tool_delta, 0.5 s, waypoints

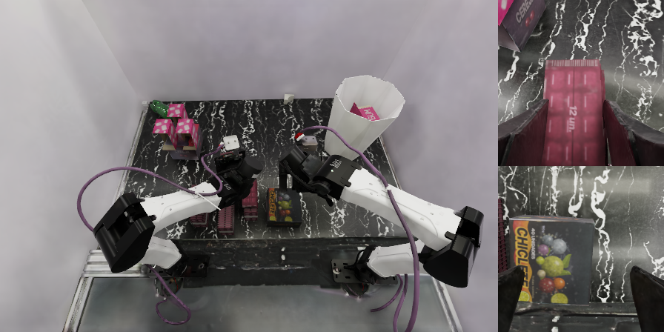R 144 663 335, 0 80 61, 100 -1 2, 92. L -88 694 433, -28 33 90, 96 3 28, 49. Camera 850, -2 86 51, 100 2 0

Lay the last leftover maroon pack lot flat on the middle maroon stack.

R500500500500500500501 L470459403480502506456
